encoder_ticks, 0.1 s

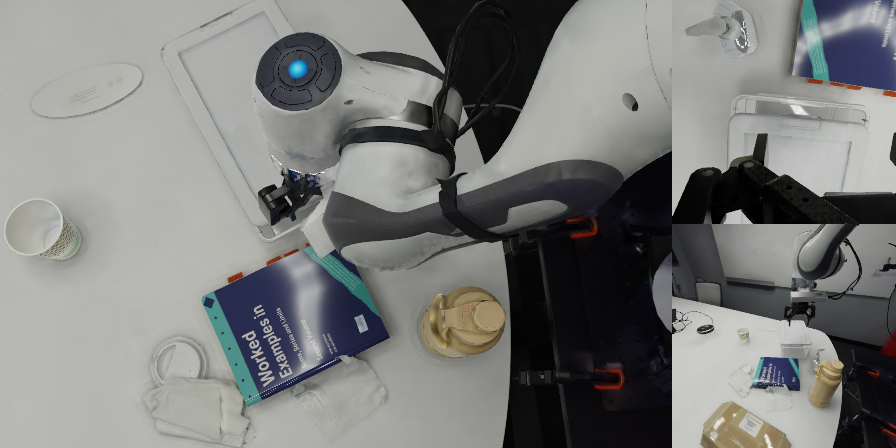R joints -23 13 4 -130 -2 142 43, 500 -163 277, -3 4 -100, 88 48 -1, 88. Camera 504 61 1130, -2 -21 -98, -99 10 0
1784,2198,2098,566,2031,3664,2533,88

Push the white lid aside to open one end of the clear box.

1778,2234,2094,605,2046,3658,2549,88
